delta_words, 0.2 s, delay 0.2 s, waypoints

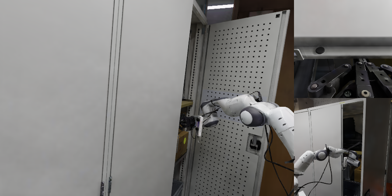R 211 280 1222, -87 -2 -50, 1 -100 1, 0. Camera 658, 1 11 99, 100 -9 0

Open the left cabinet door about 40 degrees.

R right 61 down 2 near 51 tipright 1
